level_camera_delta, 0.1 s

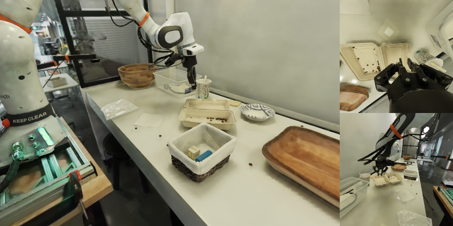R 115 282 849, 21 98 4, 22 -9 97, 26. Camera 405, -2 46 89, 100 5 0

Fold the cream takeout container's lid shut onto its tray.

R502514520499501499501
